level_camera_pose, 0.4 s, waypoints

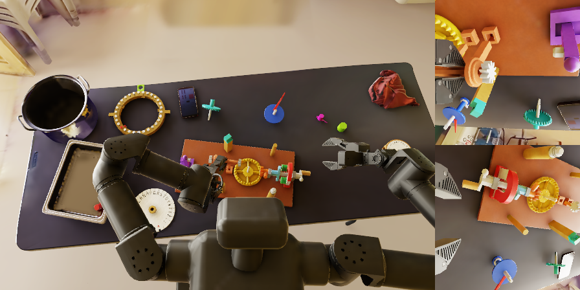R 391 1166 452, -44 83 34, 0 -38 92, 59. L -1 1225 443, 35 68 64, 10 -71 70, 14. Camera 1351, -2 92 39, 100 2 0
R598792363456583534500462592059 L500806361535568564510429570014

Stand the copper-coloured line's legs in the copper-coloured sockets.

R598792362456583534500462592060 L500809361535569564510430570000
